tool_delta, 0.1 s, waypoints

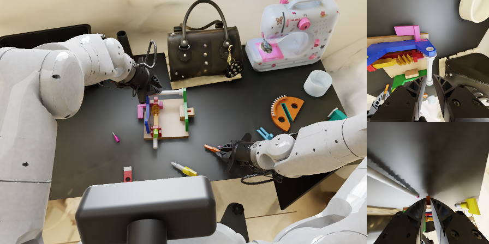R 115 833 386, -61 71 36, -51 0 -86, 8. L -83 740 571, 48 84 26, -6 -26 96, 22. Camera 856, 0 86 51, 100 0 0

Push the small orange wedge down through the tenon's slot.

R485499484499500501492 L500500500500500500499
